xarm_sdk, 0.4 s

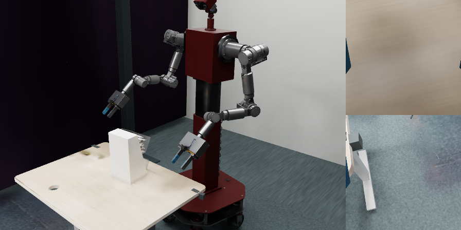R 512 -374 146, 73 0 -68, -2 -100 -2, 74. L 470 372 96, 75 -1 -66, -2 -100 -1, 74. Base. Camera 1385 1659 931, -53 -78 -34, -83 56 0
right.set_servo_cartesian([512.0, -373.5, 146.3, -178.0, -47.0, -2.8])
right.set_gripper_position(850)
left.set_servo_cartesian([469.8, 372.4, 95.8, -179.1, -48.5, -1.8])
left.set_gripper_position(850)
base.move(0.0, 0.0, 0.0)

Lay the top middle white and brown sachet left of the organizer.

right.set_servo_cartesian([512.0, -373.5, 146.3, -177.8, -47.0, -2.9])
left.set_servo_cartesian([469.6, 372.2, 95.6, -179.2, -48.4, -1.7])
base.move(19.3, -3.9, -1.2)
